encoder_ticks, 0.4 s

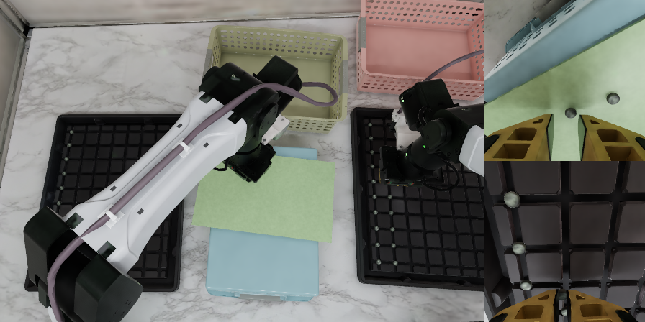R joints 8 105 69 -55 0 11, 318 -264 41, -1 0 -100, -7 -100 0, 7. L joints -39 127 118 -81 -1 0, 332 34 108, 0 1 -100, -64 -77 -1, 18. Camera 145 32 694, 32 0 -95, -3 -100 -1
2143,3238,2834,1424,2045,2174,7,1607,3493,3385,1130,2038,2049,18

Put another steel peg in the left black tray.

2141,3240,2828,1427,2044,2170,3,1605,3485,3364,1143,2041,2045,18
